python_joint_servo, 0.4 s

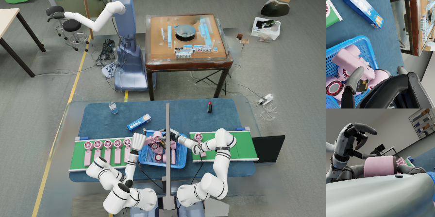R joints 66 -78 6 -98 -45 36 66, 409 20 208, -4 98 17, 84 13 -53, 57, tips -1 89 130, -12 134 155, -14 79 84, -31 80 76, -48 86 70. L joints -44 -96 5 -107 77 110 79, 401 136 263, 64 -37 -67, 57 -35 74, 65, tips 18 80 135, 33 139 146, 27 79 92, 41 82 80, 57 89 63. Camera -125 12 1394, 54 -3 -84, -8 -100 -2
right.servo_j([1.160, -1.357, 0.096, -1.709, -0.788, 0.632, 1.151])
right.gripper.move(0.057)
right.move_thumb(-0.001, 0.089, 0.130)
right.move_index(-0.012, 0.134, 0.155)
right.move_middle(-0.014, 0.079, 0.084)
right.move_ring(-0.031, 0.080, 0.076)
right.move_little(-0.048, 0.086, 0.070)
left.servo_j([-0.767, -1.675, 0.094, -1.870, 1.351, 1.926, 1.378])
left.gripper.move(0.065)
left.move_thumb(0.018, 0.080, 0.135)
left.move_index(0.033, 0.139, 0.146)
left.move_middle(0.027, 0.079, 0.092)
left.move_ring(0.041, 0.082, 0.080)
left.move_little(0.057, 0.089, 0.063)

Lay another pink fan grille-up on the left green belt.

right.servo_j([1.160, -1.357, 0.096, -1.709, -0.789, 0.631, 1.151])
right.gripper.move(0.015)
right.move_thumb(-0.001, 0.088, 0.130)
right.move_index(-0.012, 0.135, 0.155)
left.servo_j([-0.755, -1.678, 0.079, -1.867, 1.373, 1.899, 1.383])
left.gripper.move(0.071)
left.move_thumb(0.017, 0.080, 0.135)
